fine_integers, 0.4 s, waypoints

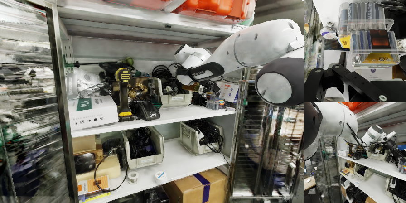R 756 -266 401, -4 -72 -69, 100 -5 0, 83. Camera 158 451 541, 86 -46 -21, -47 -88 1
75644,-26613,40115,17966,17071,-7664,8342

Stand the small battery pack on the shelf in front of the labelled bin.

75650,-26609,40126,17958,16972,-7659,4316
